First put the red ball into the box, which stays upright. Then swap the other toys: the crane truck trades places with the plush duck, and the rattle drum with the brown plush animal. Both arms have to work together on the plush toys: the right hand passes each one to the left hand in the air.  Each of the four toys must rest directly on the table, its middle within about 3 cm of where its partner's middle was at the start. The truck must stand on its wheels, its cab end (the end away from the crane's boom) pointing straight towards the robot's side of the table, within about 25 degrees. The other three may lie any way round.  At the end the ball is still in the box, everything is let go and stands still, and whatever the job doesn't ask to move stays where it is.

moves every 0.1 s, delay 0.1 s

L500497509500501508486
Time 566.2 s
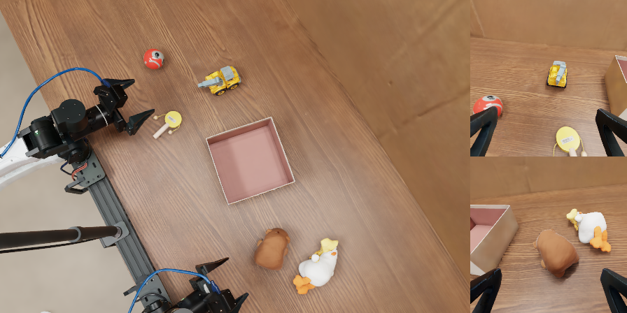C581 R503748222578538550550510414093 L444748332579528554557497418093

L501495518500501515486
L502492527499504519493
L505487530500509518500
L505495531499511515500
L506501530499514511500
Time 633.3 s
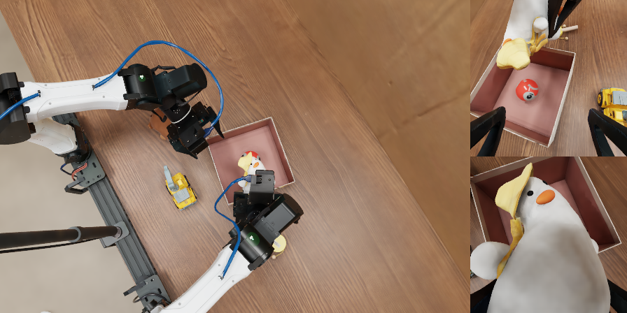C581 R513749273500585553600500499065 L487741298554564446422516440078

R493490516502492496490 L511491505490502493500
R492491517502492497490 L511493507491501493500
R494490516502493496490 L509495506492501494500
R496489512502494496490 L507496504492501496500
R497489511502494497490 L505497503493501497500
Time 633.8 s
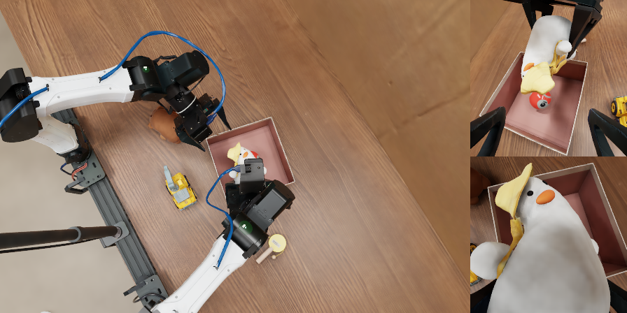C581 R509749279497584554600498508065 L491739302560555442423519439078

R498490510502495497490 L505497503493501497500
R497491510502495497490 L506496503494501497500
R497491510502495497490 L506497503493501497500
R498490509502495497490 L505497503494501498500
R500490507502497497490 L503498501494501499500
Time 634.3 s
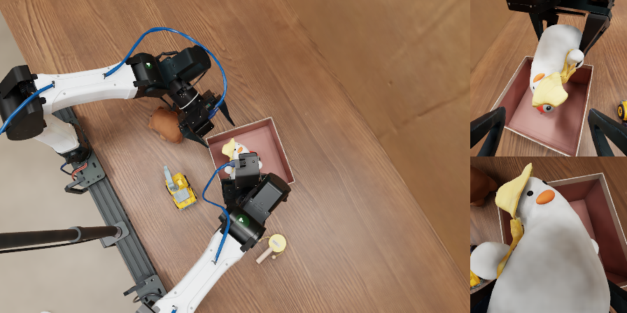C581 R507748282495584554599498513065 L493738304562550440424520438078

R501490504502497497490 L502498499495501499500
R502491503502498497490 L501498499496501499500
R503491503502498497490 L501499499496500500500
R503491503502498497490 L500500499496500500500
R503491503502498497490 L500500499496500501500
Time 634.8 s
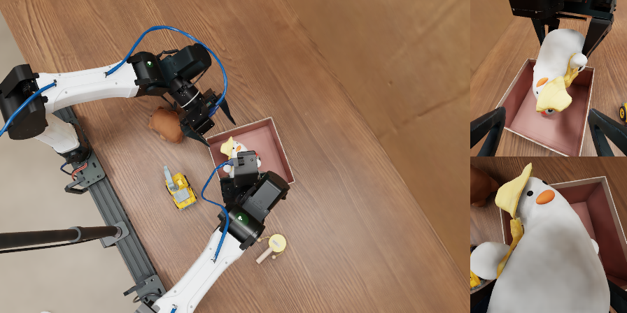C581 R506748282495584554599497514065 L494738304563548439424521438078

R503492502 L499502499497500501500
R502494501 L499502499
R501496500
R500498500 L499502499
L499502500
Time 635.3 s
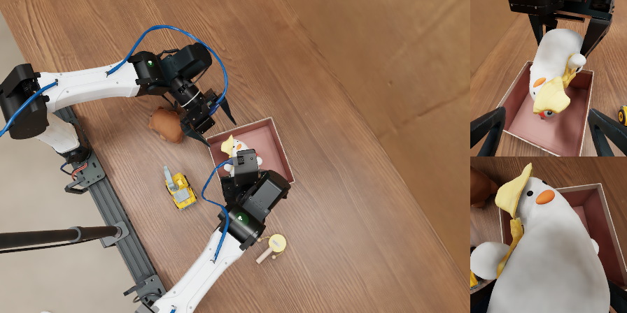C581 R507747283496584555599495516065 L494737304563546437424519438078

L499503500
L499503500
L499502500
L498503500
L499503500
L499502500
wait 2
L506508491500500501513
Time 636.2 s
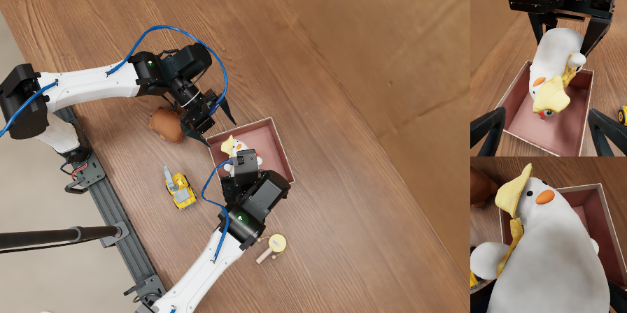C581 R507746283496584555599495516065 L494737304563546437424518438078

L512514485500500501514
L514518482499499503507
L509516485499499505500
L508513488500498505500
L509511490501498503500
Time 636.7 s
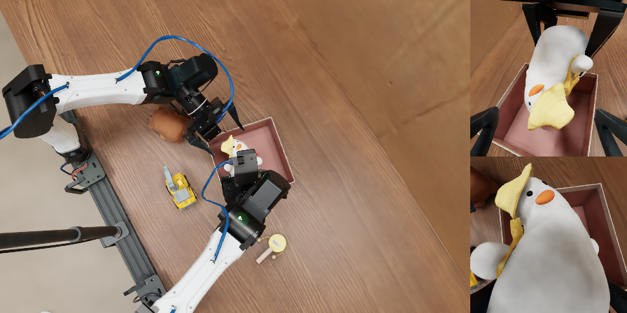C581 R507746283496584555599495516065 L498741300563545437424519438091

L510511489501499503500
L508512490501499503500
L508510492501498502500
L507508492
L506508492501499503500
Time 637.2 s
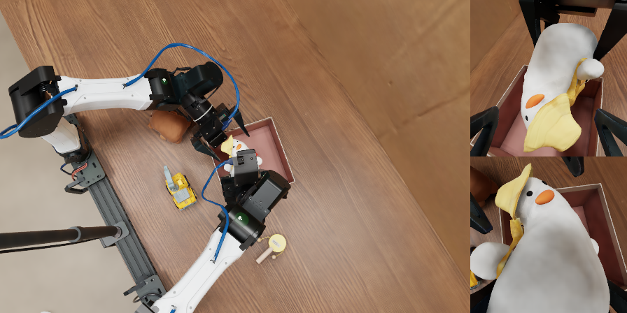C581 R507746283496584555599495516065 L501744297563545437424519438091

L506509492501499503500
L506507493
L505504495
L504503497
L503503498
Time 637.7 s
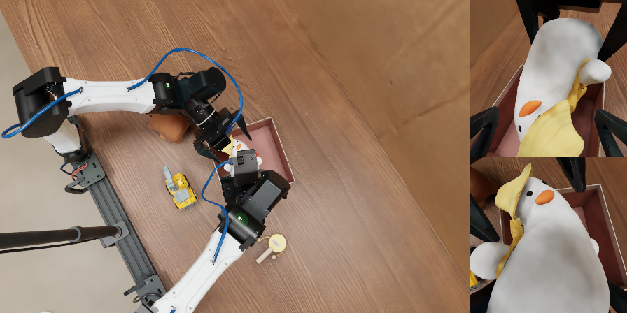C581 R507746283496583555599494516065 L502746295563545437424517437091

L503503498
L503502497
L503502498
L503501498
L502500500
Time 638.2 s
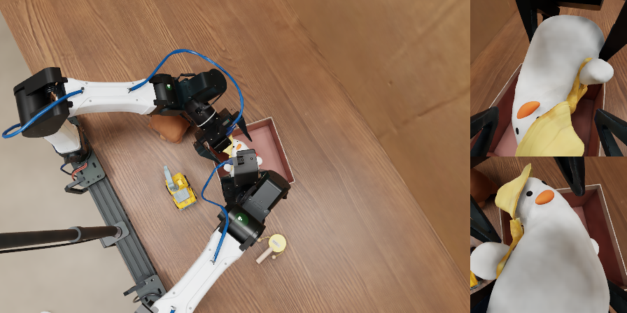C581 R507746283496583555599494516065 L503746294562547437424517437091

L502499500
L501498500
L501498500
L501497500
L501497500
L501497500
L501497500
L501497500
L501497500500500499460
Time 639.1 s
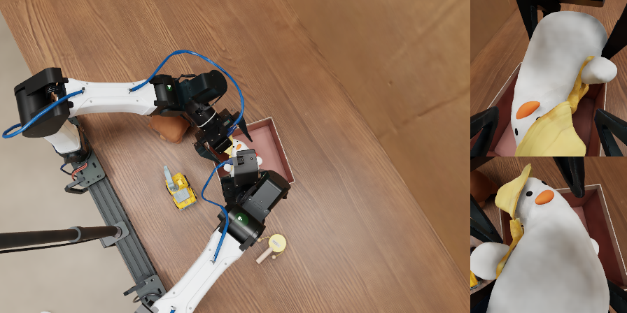C581 R507746283496583555599494516065 L503747294562547438424517437091

L501498500500500499460
L501498500500500499460
L500498499500501500460
L499498498499501500460
L499498498499501500460
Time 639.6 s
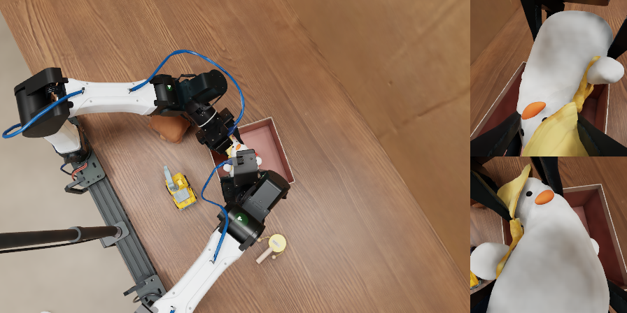C581 R506746283496584555599495516065 L503747295563548439425518436041

L499499498499501500460
L499498498499501500460
L499498498
L499499498
L499499498
L499499498
L499499498
L499499498
L499499498
L499499498
L499499498
L499499498
L499499498
L499499498
L499499498
R501500500500500500530 L499499498
R501501500500500500530 L499499498
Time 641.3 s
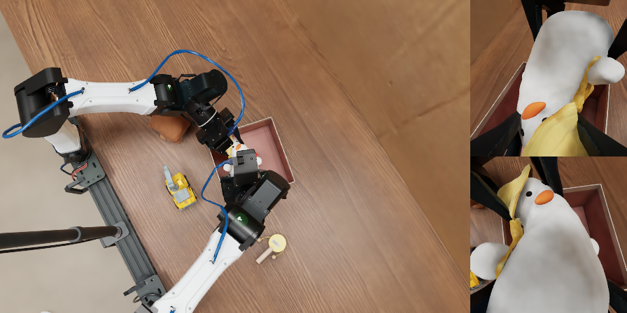C581 R506746283495583555599495516064 L503747295563548439425518436040

R500501500500500500523
R499501499 L503501506502498499490
R499502499 L503502507503497499490
R499501499 L503502506503497499490
R499489490 L503502506503497500490
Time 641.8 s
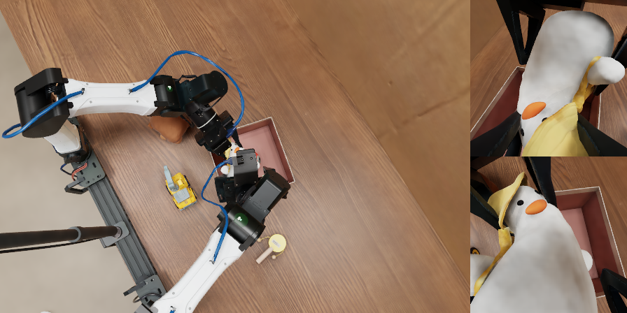C581 R507746284496583556598493517092 L503746293561546435423516438040

R499477482 L502503506502497500490
R501472484 L502503506502497500490
R501465488504499497500 L493495515
R495467488504497498500 L483488523
R493474489504496499500 L482482524
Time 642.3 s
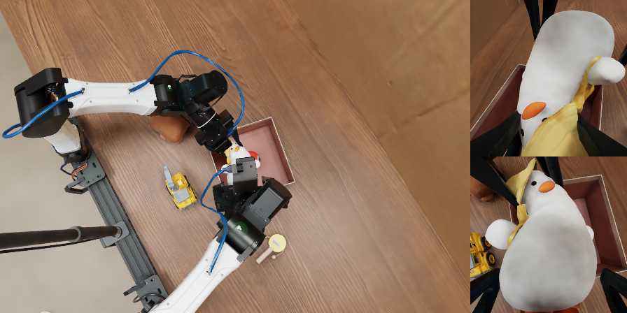C581 R505742277494586551599497516092 L501747295561548437424514437040

R485487492505493499500 L486472527502500494490
R474499493505491500500 L488468529501501494490
R468507492503490502500 L490470527500501493490
R464515493502489504500 L493478530500500493490
R461519495502488504500 L493486530499499494490
